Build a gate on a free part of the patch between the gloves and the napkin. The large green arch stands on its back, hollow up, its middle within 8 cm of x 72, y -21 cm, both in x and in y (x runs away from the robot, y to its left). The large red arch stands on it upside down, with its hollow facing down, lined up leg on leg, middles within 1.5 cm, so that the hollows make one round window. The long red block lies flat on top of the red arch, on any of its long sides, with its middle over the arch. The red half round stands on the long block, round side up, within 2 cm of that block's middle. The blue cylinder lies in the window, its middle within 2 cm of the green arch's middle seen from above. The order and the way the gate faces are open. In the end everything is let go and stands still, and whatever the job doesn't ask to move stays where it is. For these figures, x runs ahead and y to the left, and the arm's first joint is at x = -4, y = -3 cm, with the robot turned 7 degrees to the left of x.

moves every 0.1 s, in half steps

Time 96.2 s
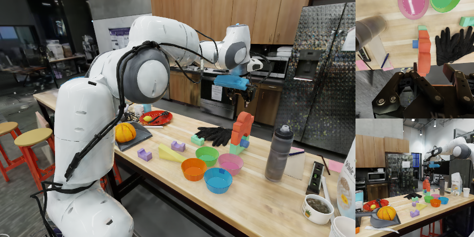C527 R571589439519597517431501572059e471528345

hold
hold
hold
hold
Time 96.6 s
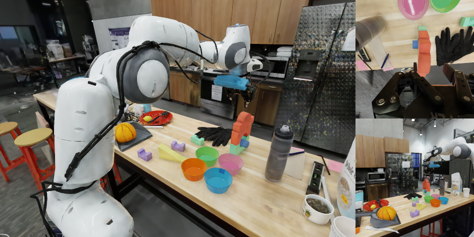C527 R570589439519597517431501573059e471528345

hold
hold
hold
hold
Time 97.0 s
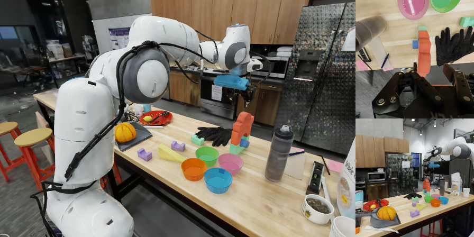C527 R570589439519597517431501573059e471528345

hold
hold
hold
hold
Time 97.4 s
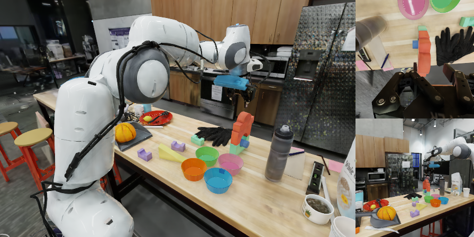C527 R570589439519597517431501573059e471528345

done
